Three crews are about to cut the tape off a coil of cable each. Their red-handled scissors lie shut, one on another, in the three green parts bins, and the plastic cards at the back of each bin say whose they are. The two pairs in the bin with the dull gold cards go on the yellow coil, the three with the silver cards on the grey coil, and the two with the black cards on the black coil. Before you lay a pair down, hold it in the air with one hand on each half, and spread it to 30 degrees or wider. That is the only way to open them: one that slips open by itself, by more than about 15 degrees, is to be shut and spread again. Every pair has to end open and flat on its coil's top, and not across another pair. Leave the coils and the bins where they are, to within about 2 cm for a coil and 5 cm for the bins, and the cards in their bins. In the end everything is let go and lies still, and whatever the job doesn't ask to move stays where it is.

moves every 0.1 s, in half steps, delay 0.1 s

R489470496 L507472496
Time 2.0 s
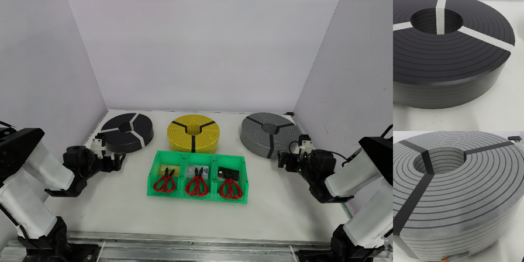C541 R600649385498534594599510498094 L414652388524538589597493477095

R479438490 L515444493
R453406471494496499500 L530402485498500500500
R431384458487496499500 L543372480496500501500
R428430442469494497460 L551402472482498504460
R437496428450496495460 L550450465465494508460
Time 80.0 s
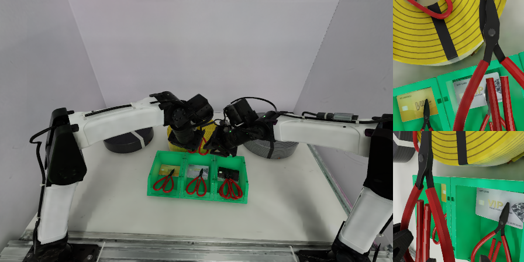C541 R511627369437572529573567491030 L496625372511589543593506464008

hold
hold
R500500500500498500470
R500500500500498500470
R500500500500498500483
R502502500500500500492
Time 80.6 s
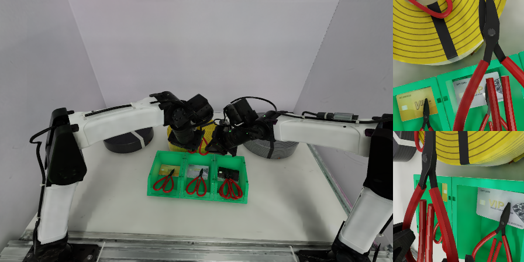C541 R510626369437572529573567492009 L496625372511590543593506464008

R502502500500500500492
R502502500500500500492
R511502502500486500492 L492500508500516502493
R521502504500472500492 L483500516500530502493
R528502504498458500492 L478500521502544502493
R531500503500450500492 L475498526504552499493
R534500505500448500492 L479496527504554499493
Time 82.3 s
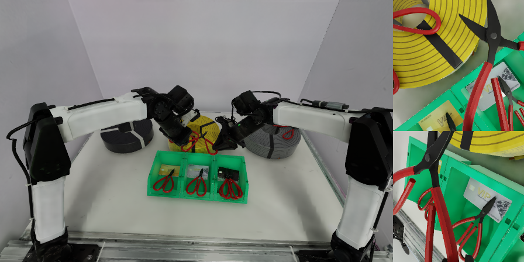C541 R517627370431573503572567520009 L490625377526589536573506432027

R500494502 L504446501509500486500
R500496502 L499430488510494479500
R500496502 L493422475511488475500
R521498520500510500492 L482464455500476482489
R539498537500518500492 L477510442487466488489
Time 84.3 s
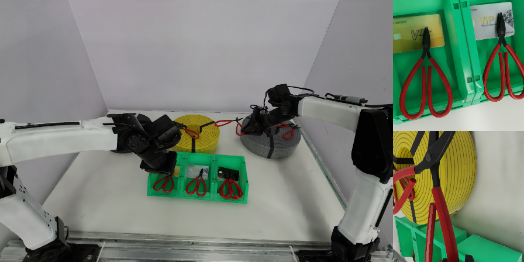C541 R549629396437572529572568487009 L479632348523593530595486472017

R564502580505534497493 L466540458486472509500
R556502570505530497492 L472532463488476509500
R560502571505532495492 L478522476492482508500
R561500573505532495492 L482516485493488508500
R569500581505536495493 L481514490496492509500
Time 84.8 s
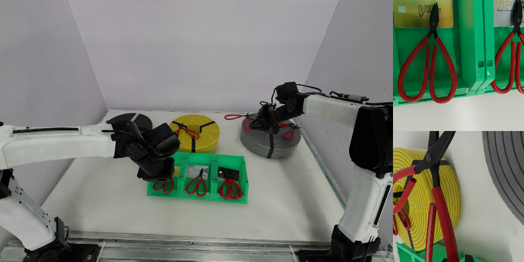C541 R560629406443572539569568475009 L476635343520594527597484484017

R560500571505532497493 L483514489496494509500
R564502570503532497493 L483512489496494509500
R564502570503534497493 L484512491496494509500
R570500579505536495493 L486512491496496509500
R562500566505532495493 L488510492498496509500
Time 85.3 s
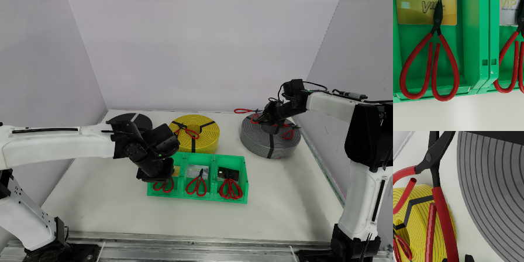C541 R571630417450572548564568464009 L475636342519595526598484487017

R563516564503532495492 L491510496499498506500
R561528563503530495493 L494508499
R552530558505526495492 L497506503
R541542546505522495493 L499504504
R526544535507516494493 L501502504
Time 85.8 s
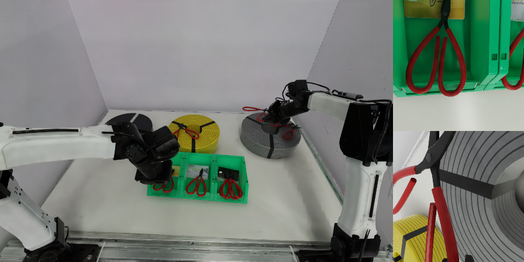C541 R581635425457573553559567455009 L474637341516595525598487488017

R514542528507512496493 L503502503
R511542520505510497493 L502502502
R512546516503510495493
R512540516503510495493
R512536516503510495493
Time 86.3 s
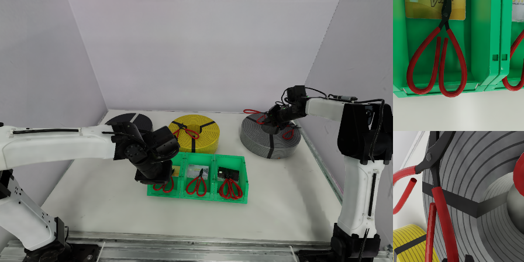C541 R582641427459572555557568454009 L474637341515595526598487488017

R510534516503508495493
R511534512503508495493
R511536512503508495493
R510536510501508496493
R511530512503508495493
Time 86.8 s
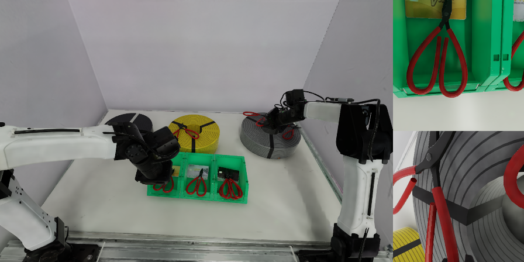C541 R582644428459572556557568454009 L474637341515596525599488488017

R511524512503508495493
R510520510501508496493
R510516510501508496493
R510516510501508496493
R510514508501508496493
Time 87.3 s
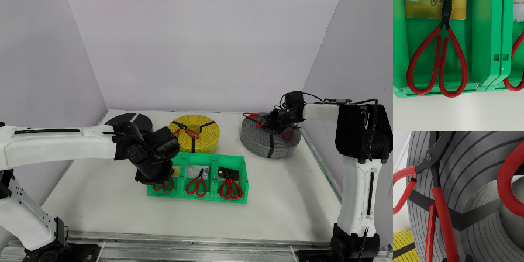C541 R582646428460572557557568454009 L474637341515596525599488488017

R507510505501506496493
R503506503
hold
hold
R496498499
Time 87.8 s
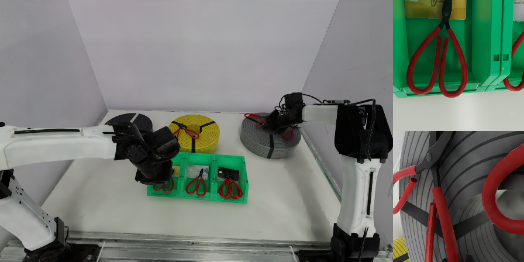C541 R584648429463572558557567453009 L474637341515596525599488488017

R496498499
hold
R498498498498498502514
R500498498498500502509
R498498498498500502507
R496498499
R498498498
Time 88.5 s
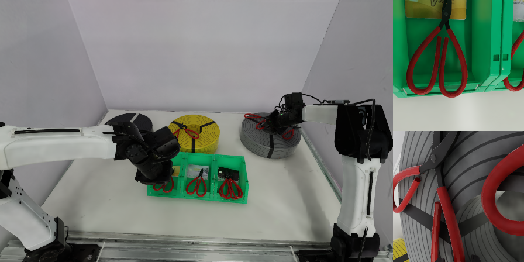C541 R584648429463572559557567453017 L474637341515596525599488488017

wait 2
R510478490501504494500 L506516519510498500500
R522456481501510487500 L512532538518496500500
R530438469501510485500 L514550546523494501500
R535422462501510487500 L510562545521494504500
R532418458502508489500 L507556540519494504500
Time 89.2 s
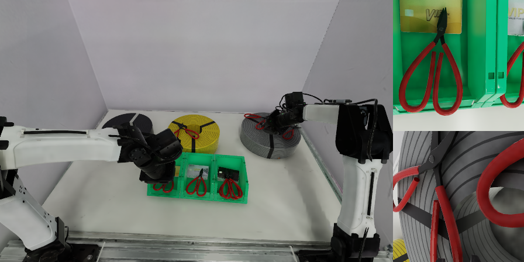C541 R585646428466573559557566451017 L476641345515594532599488489017

R528432459502506489500 L508542535519494502500
R527462463498506490500 L504526526515496501500
R523480464495502495514 L503526516508498500500
R519484465496500499514 L501526506504500499500
R517480464496498501510 L502530500500502500500
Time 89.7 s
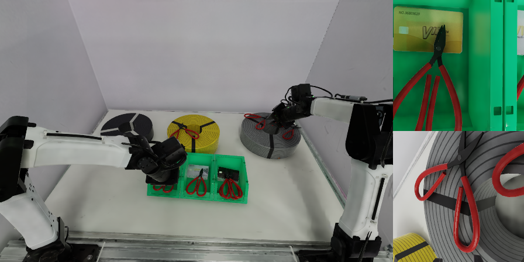C541 R587636425468573561557566452025 L479647350515591539599488490017

R513472464498496502500 L500532498
R507464468500492502500 L501530496497504503500
R503464469501492504500 L503530493496504501500
R503466467501492504500 L500530492494506501500
R504472471500494502500 L498526490494506501500
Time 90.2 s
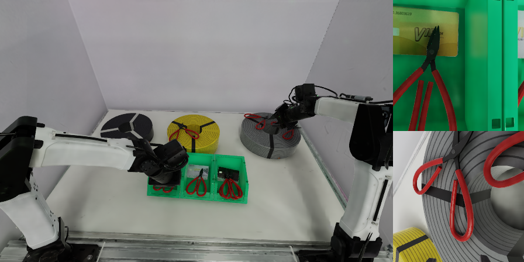C541 R588635422465573559556567451030 L480650351516590540599487490017

R505476474 L496522491495506503500
R506480478 L494518491497504503500
R506484480 L492518492497504503500
R506484480 L492516492497502503500
R506482482 L492518492495502503500
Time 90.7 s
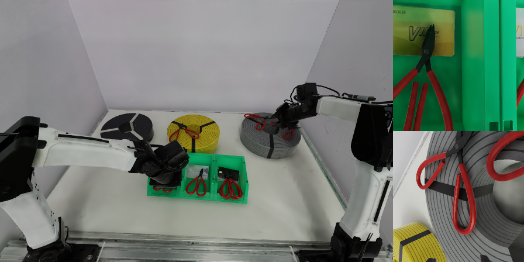C541 R588634421462572558556568452030 L481651351517590539598486489017

R507484484 L492514492497502503500
R506486490 L495510495
R503496495 L497506497
R500506498
R498510498
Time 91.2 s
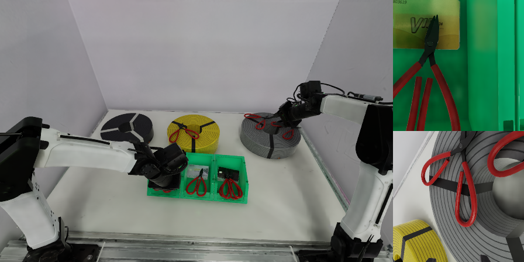C541 R589630419463572559557568453030 L479653349516591538598488488017

R498508500
R498506500
R498504502
R498504502
R498504502
R498504502
R498504502
R498504502
hold
R498504502
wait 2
L500504500498500502500
L498510500
L498516498497500505500
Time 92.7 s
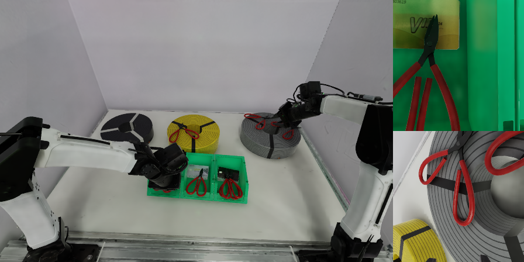C541 R589631418463572558557567453030 L479653349516591537599488488017

L498516498
L498516498497500505500
L498514500
L498510500
L500504500
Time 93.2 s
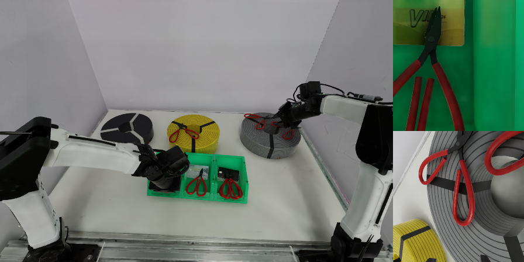C541 R589631418463572558557567453030 L479657349513592536599491488017

hold
hold
hold
hold
L500500500500500502484
L500500500500500502484
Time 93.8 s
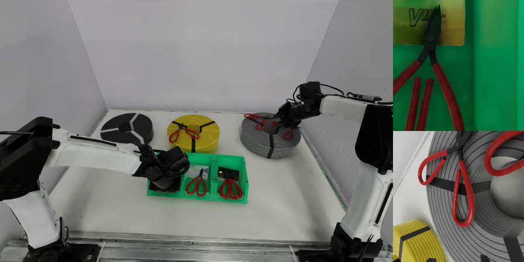C541 R589631419463572558557567453030 L479657349513592536599491488013

L498500500498500502491
L498500500498500502492
L498500498498500502492
hold
hold
hold
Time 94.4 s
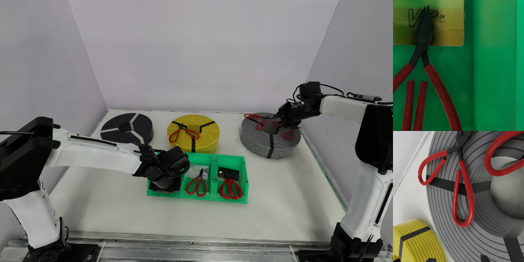C541 R589631419463572558557567453030 L479657349513593536599491488009

hold
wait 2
R482492483502490498500 L502474502505500493492
R465488469503480495500 L507448505507500486492
R446480450505470493500 L510420506511500477492
R428468434507460492500 L511392506516500470492
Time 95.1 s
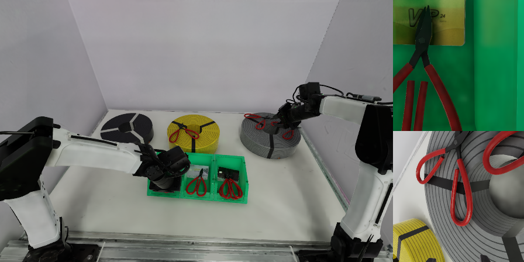C541 R588632418463573558558567453030 L479657349512593535599491488009

R426454432510460492500 L514386509518500468492
R430442433513460493500 L510384506519500467492
R437448434511462494500 L505392503518500468492
R438458432508462492500 L501388504518500468492
R450470441505470493500 L500408502516500472492
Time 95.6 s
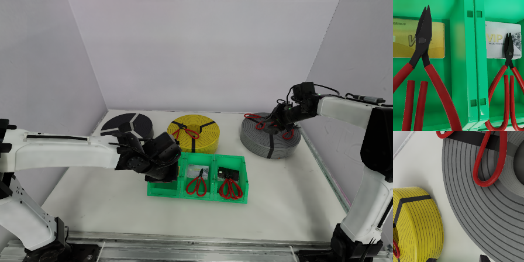C541 R577629410455572552568566468030 L481641350526587542597478487009

R445470434505466493500 L502414502515508474492
R440464429507462492500 L505420503515516476492
R441464427507462492500 L507426503516520478492
R434460420507460492500 L513440503517530482492
R431460419508458492500 L518458506515538486492
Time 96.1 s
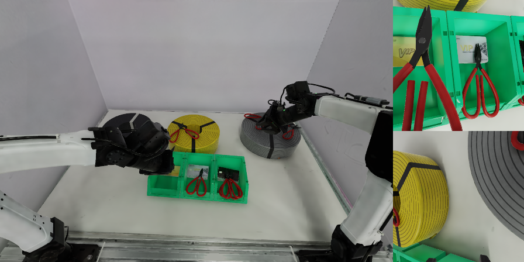C541 R567626401449573545575563483030 L481627349538580546592467480009

R438466423507462492500 L522474507514538489492
R437466419507460492500 L526480507514542491492
R437466417504458491500 L529480504516546490492
R444468422504460491500 L529482504516544490492
R440462421507460492500 L530484506516544490492
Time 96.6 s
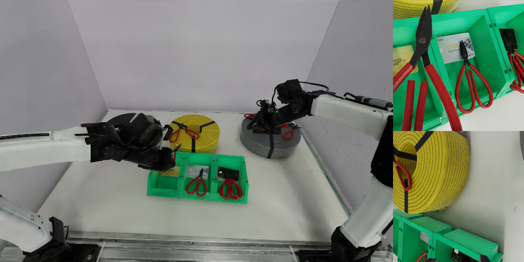C541 R553622390443575535580559503030 L482624349549578539585467459009

R438452421509458494500 L532486505514546491492
R444446430511462495500 L530488506514544491492
R439442427513460495500 L532488505514546491492
R439444425511458494500 L536480506516548490492
R446448430509462494500 L536476506516546488492
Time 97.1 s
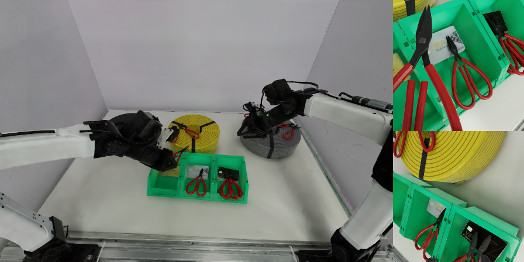C541 R543620380441577525580556520030 L483626349554579530575470441009

R445450428511462494500 L539470510517546486492
R447456426508460492500 L539464510517548486492
R452464431506464490500 L537464508517544486492
R453464433508464490500 L538466506516550488492
R459474441506468490500 L533472503514550489492
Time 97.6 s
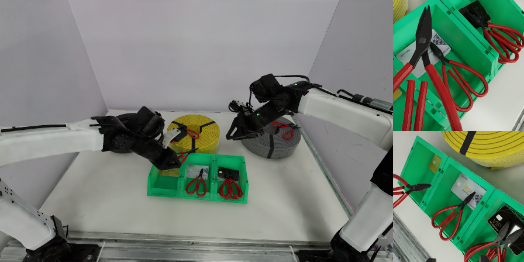C541 R529611368438577514574552543030 L487627351560578518557474422009

R471490451503474487500 L529474502512546489492
R486500466500482490500 L527476500512550491492
R500504480500490490500 L528478496514556491492
R510502488500494492500 L532476497515562493492
R508500490501496494500 L530480498515564493492
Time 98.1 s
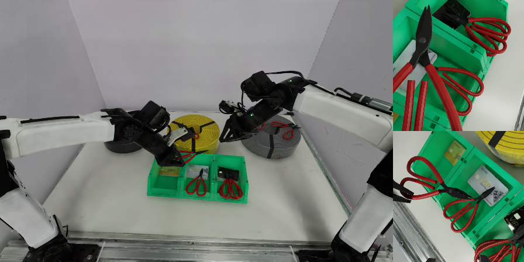C541 R523609361438578508569549553030 L491626352562578504535478409009

R506498490501496496500 L527480494513566493492
R505498493 L525482493513568493492
R505498493 L522482489511568494492
R503496493 L522484487511568494492
R501498496 L513484485507550492492
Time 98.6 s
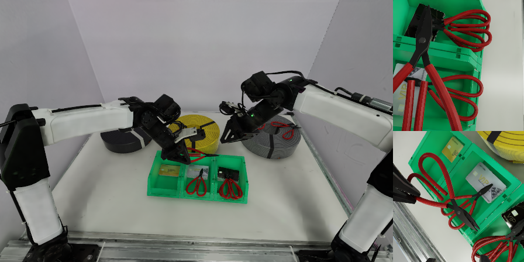C541 R524609361440579508569548554030 L496626354559580488501485401009

R499498496 L511486483505550493492
L511486483505552493492
L514482489502542491492
L512486489503542493492
L506488482501542494492
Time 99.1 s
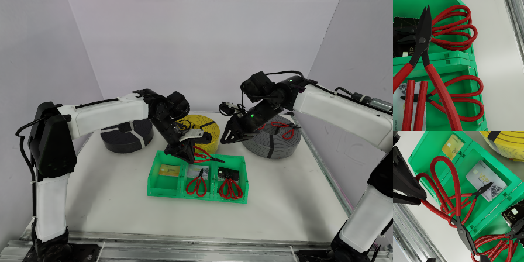C541 R524610360440580507569547554030 L499627354552582477474489404009

L507482486500534492492
L507484484498524490492
L500484482494512493492
L504480483494508491492
L508480488494504489492
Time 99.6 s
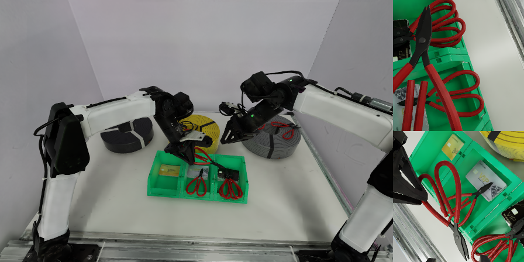C541 R524610360440580507569547554030 L498628354547583471461490409009

L510480490495504489492
L508482492496502491492
L507486494496502493492
L503488497
L502490500
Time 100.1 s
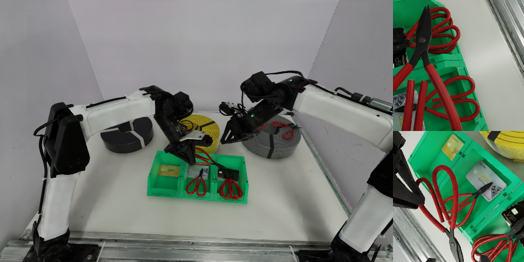C541 R524610360440580507569547554030 L499626352549581468458489410009

L500496500
hold
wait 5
R481514514501496504500
R462530531502492510500
R439542542501488516500
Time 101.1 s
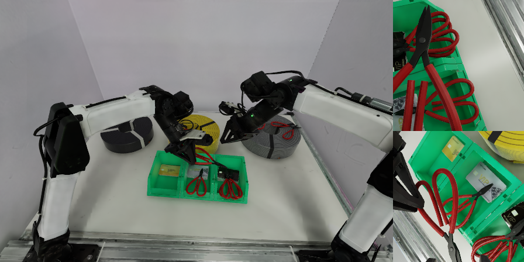C541 R523609361439579508569547555030 L500626352550580467458489410009

R424558547498484521500
R420566546494480522500
R437550532496482517500
R444538516492482520500
R448526507490482521500
